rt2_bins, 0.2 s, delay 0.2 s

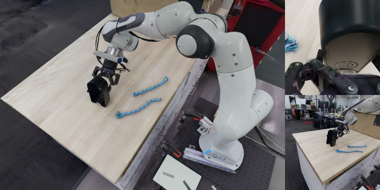R 632 120 80, -14 83 -54, 99 17 0, 84. Camera 132 472 841, 32 -47 -82, -83 -56 0

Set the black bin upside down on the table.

0 128 128 134 75 119 129 129
